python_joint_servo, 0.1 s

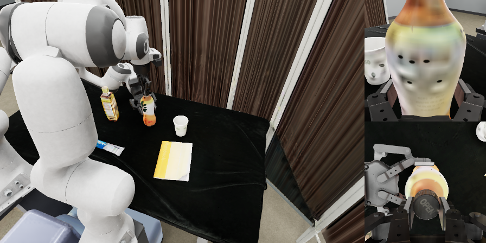R joints 7 8 12 -120 -2 128 9, 538 -67 219, 0 0 -100, -56 -83 0, 28. L joints 23 68 -46 -83 -23 102 80, 539 -67 97, -56 -78 -28, -81 59 0, 63. Camera -143 -579 792, 66 31 -68, 42 -91 0
right.servo_j([0.118, 0.148, 0.215, -2.087, -0.040, 2.228, 0.159])
right.gripper.move(0.028)
left.servo_j([0.403, 1.184, -0.795, -1.452, -0.399, 1.783, 1.394])
left.gripper.move(0.063)

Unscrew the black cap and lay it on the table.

right.servo_j([0.082, 0.152, 0.253, -2.083, -0.051, 2.226, -0.398])
right.gripper.move(0.000)
left.servo_j([0.405, 1.178, -0.792, -1.462, -0.393, 1.792, 1.401])
left.gripper.move(0.024)
